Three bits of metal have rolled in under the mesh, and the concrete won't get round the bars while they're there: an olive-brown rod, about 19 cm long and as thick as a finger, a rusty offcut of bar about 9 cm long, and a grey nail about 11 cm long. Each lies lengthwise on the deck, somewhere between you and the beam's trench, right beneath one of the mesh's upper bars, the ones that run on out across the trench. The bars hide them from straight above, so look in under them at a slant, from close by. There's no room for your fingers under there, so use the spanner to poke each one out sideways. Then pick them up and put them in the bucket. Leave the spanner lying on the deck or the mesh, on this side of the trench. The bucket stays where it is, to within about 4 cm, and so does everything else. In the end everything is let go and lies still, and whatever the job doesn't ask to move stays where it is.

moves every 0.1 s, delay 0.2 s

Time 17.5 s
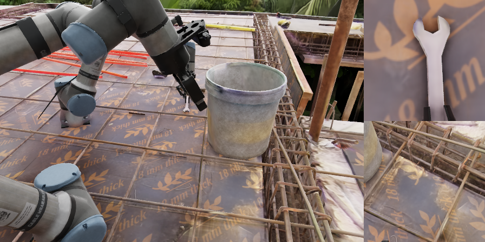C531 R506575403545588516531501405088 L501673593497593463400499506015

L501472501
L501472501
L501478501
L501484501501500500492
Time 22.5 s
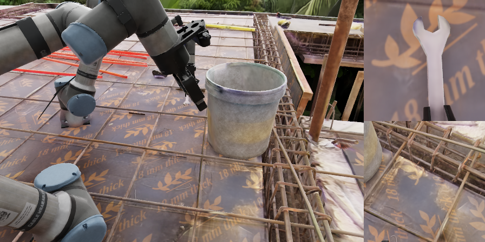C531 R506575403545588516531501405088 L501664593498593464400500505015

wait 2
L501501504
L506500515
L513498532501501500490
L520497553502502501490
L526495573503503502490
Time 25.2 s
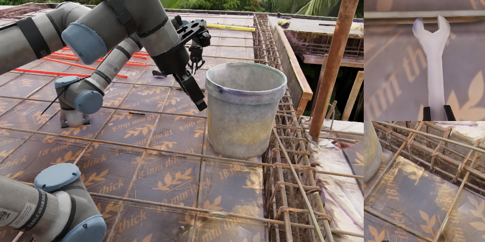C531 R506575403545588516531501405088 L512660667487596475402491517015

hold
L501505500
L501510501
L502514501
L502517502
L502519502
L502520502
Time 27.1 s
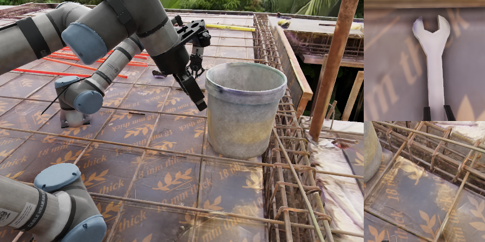C531 R506575403545588516531501405088 L512674665486596474402491517015

L498496479
L498496478
L498496478
L498496477
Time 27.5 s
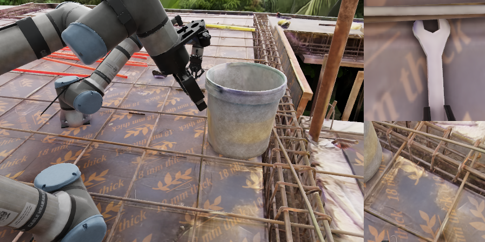C531 R506575403545588516531501405088 L511674661486596474402491517015

L498496477
L498495477
L498495479
L499495481
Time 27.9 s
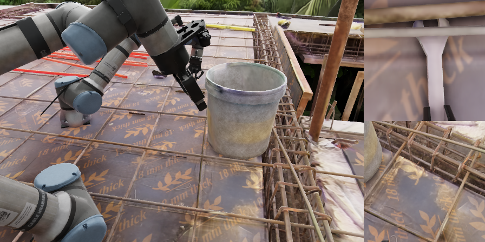C531 R506575403545588516531501405088 L510674655486596474402491517015

L499496485
L500496488
L501497493
L501497496
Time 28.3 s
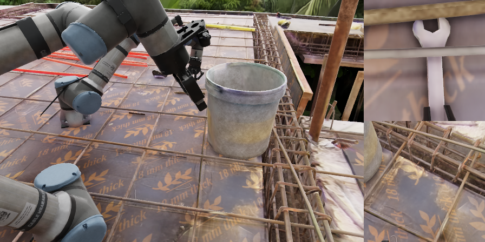C531 R506575403545588516531501405088 L509674651486596474402491517015

L503497504
L504496510
L505496515
L504497518
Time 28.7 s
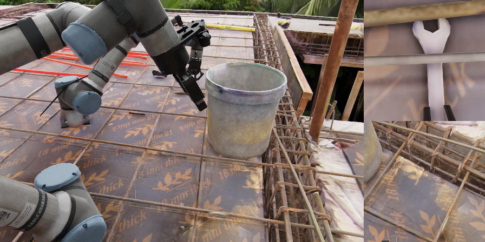C531 R506575403545588516531501405088 L509673651486596474402491517015

L504498520
L504498521
L504498521
L504498522
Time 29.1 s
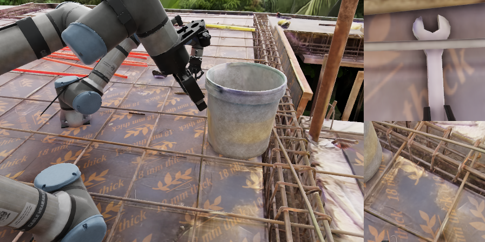C531 R506575403545588516531501405088 L510673655487596474402491517015

L504498522
L504498522
L505498521
L505498521
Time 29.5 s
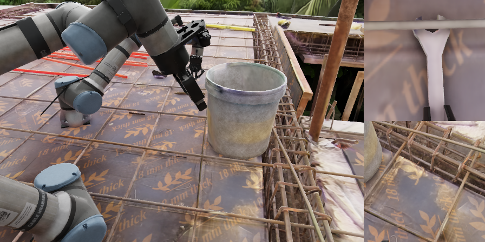C531 R506575403545588516531501405088 L511673660487596474402491517015

L504497520
L504495519
L503494516
L502489512
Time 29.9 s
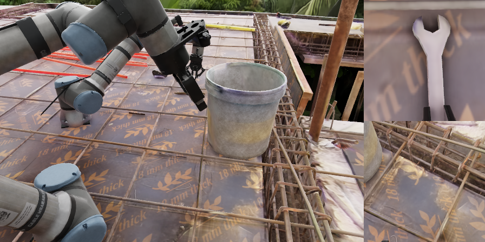C531 R506575403545588516531501405088 L512672665487596474402491517015

L502484508
L501480504
L501477502
L501475501
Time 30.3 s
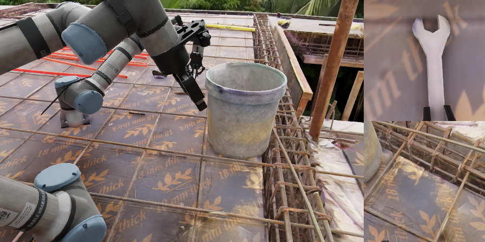C531 R506575403545588516531501405088 L513670668487596474402491517015

L501473501
L501477501
L501482501
L501488501
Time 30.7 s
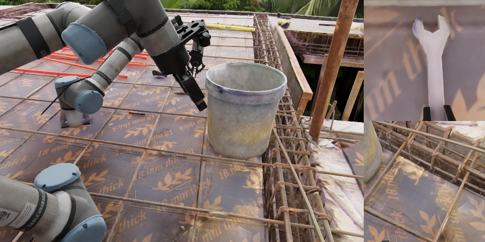C531 R506575403545588516531501405088 L513665668486596474402491517015

L501491501
L501493501
L501494501
L501496501
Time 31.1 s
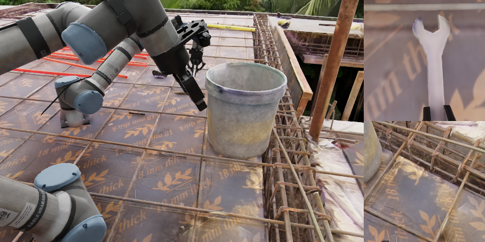C531 R506575403545588516531501405088 L513663668486596474402491517015

L500498500
hold
hold
hold
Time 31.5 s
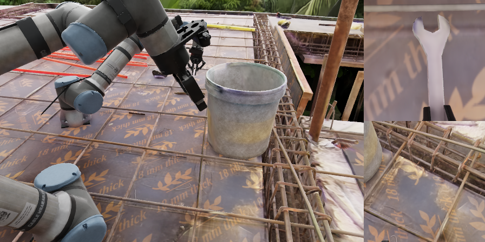C531 R506575403545588516531501405088 L513662668487596475402491517015

L500503500
L500502500
hold
hold
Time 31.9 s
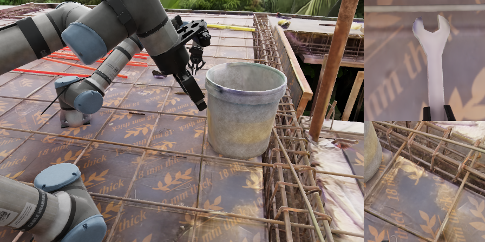C531 R506575403545588516531501405088 L513662668487596475402491517015

L499501499
L495498496
L490494492
L483488486
L475481480
L467478472
L458476464
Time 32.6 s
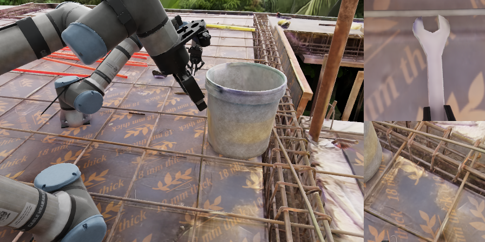C531 R506575403545588516531501405088 L509660665487596474402491517015

L449476455
L441477446
L433480437
L426484429500501500490
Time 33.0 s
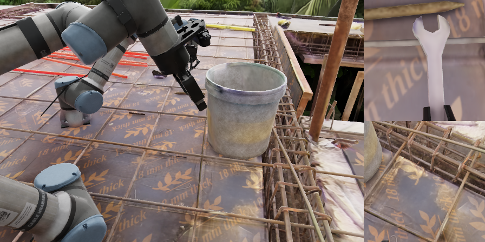C531 R506575403545588516531501405088 L500656657487596474402491517015

L421488422
L416494417
L414500413
L413506411
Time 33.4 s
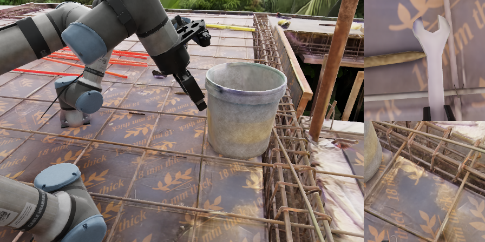C531 R506575403545588516531501405088 L482652639486596474402491518015

L414511410
L418515413501501499490
L423518417
L431519425
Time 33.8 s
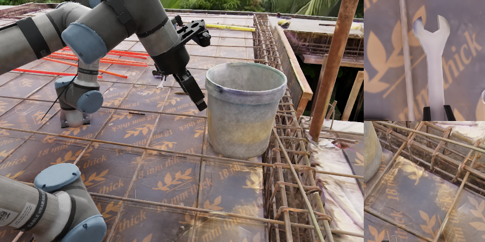C531 R506575403545588516531501405088 L461653618486596474402491518015

L440519434
L452517447
L465513461
L478509475
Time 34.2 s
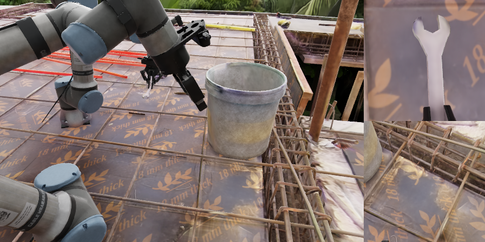C531 R506575403545588516531501405088 L445658600487596475402491519015

L487505486
L493502493
L497501497
L499500499
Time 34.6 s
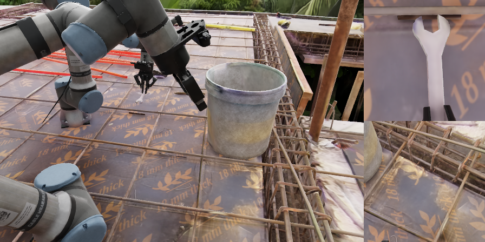C531 R506575403545588516531501405088 L440660595487596475402491519015

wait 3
L500504500
L500509500
L500514500
L500518500
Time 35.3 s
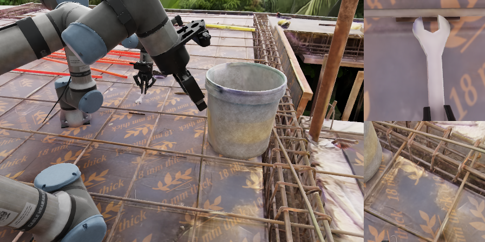C531 R506575403545588516531501405088 L440660594487596476402492519015

L499520500
L499521500
L499521501
L500521501
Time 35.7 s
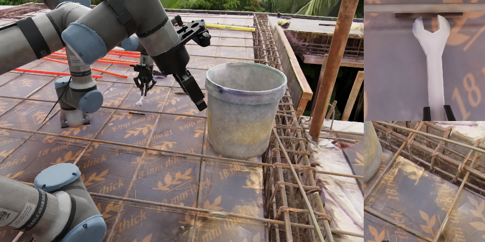C531 R506575403545588516531501405088 L440664594487596476402492519015

L500520501
L500519501
L499516498
L499513496
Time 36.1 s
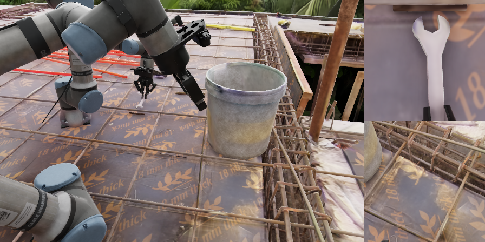C531 R506575403545588516531501405088 L440669595487596476402492519015

L498510493
L498507491
L498505488
L498503487
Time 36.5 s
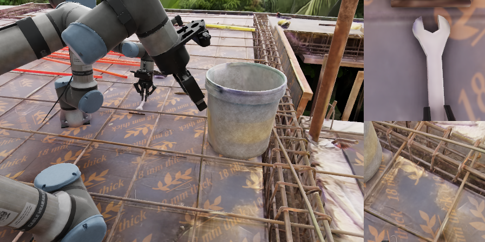C531 R506575403545588516531501405088 L439672594487596476402492519015

L498502484
L497501482
L497500480
L496500479
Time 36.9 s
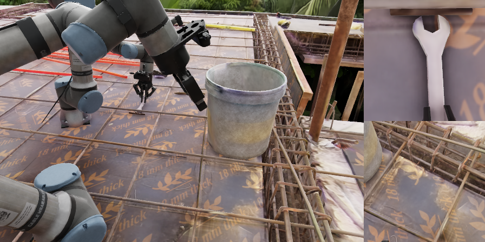C531 R506575403545588516531501405088 L439673590487596475402491519015

L496500478
L496500478
L496500477
L496500477
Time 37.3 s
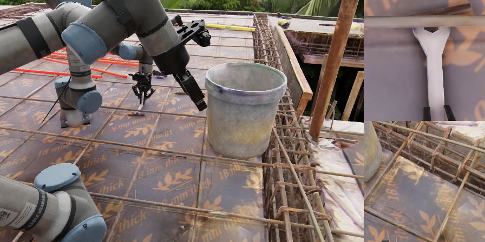C531 R506575403545588516531501405088 L438673585487596475402491519015

L497500479
L497500481
L498500485
L498500488
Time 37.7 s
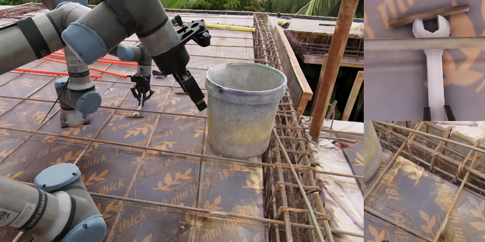C531 R506575403545588516531501405088 L437673580487596475402491519015

L499500492
L500499496
L501499503
L502499509
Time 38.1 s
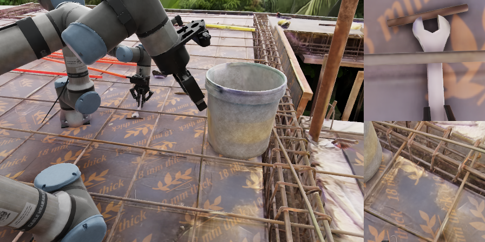C531 R506575403545588516531501405088 L436673578487596475402491519015

L503499513
L504500517
L504500519
L504500520
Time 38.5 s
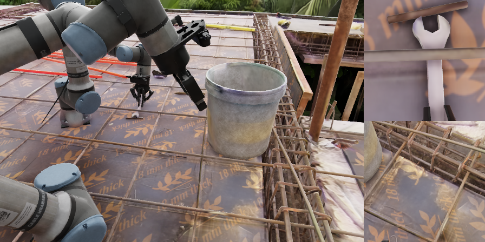C531 R506575403545588516531501405088 L437672580487596476402492519015

L504500520
L504500520
L504500520
L504500520
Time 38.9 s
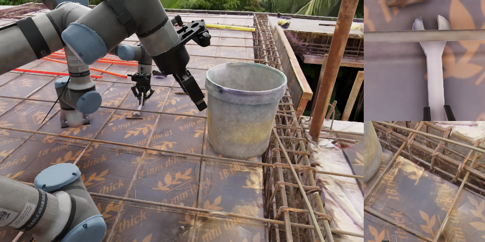C531 R506575403545588516531501405088 L438672585487596476402492519015

L504500520
L505500520
L504498520
L504496519
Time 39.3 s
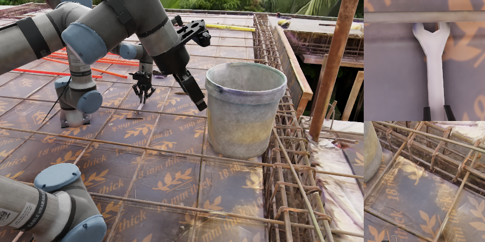C531 R506575403545588516531501405088 L439672589487596476402492519015

L503495516
L503490511
L502486507
L501481504
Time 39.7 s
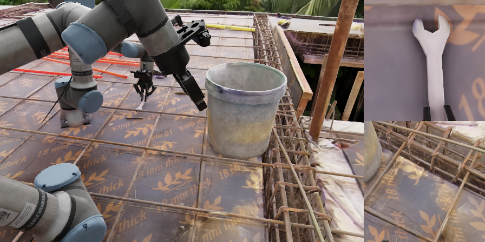C531 R506575403545588516531501405088 L439671594487596476402492519015

L501478502
L500476502
L500476501
L500481501
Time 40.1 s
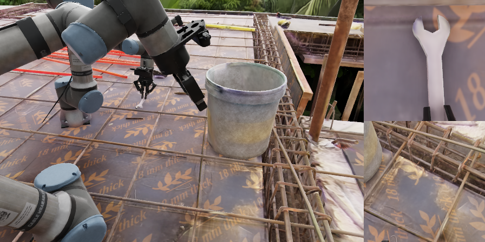C531 R506575403545588516531501405088 L440666594487596475402491519015

L500487501
L501492500
L501496500
L501498500
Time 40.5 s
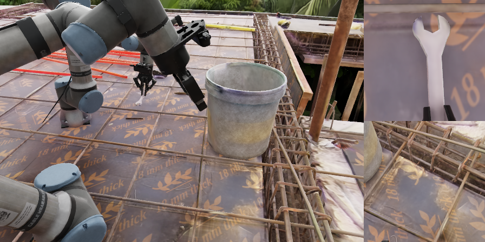C531 R506575403545588516531501405088 L440663594487596475402491519015

hold
hold
hold
hold
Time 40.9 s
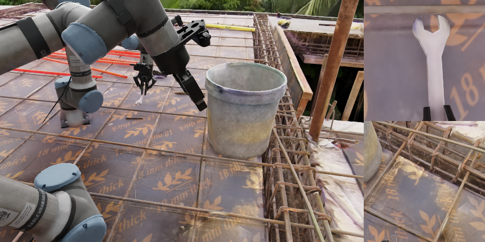C531 R506575403545588516531501405088 L440662594487596475402491519015

L505500497
L519499489501501500490
L541498474
L565497453
L587496429502501499490
L602496401
L582497415
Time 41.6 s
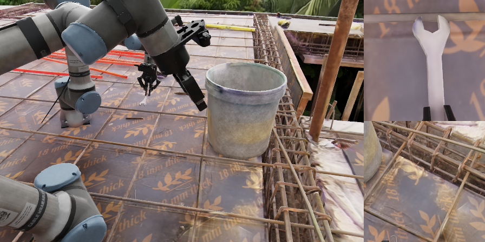C531 R506575403545588516531501405088 L451661587487596476402491519015

L583497393
L579498373500502500490
L561499395
L558500375
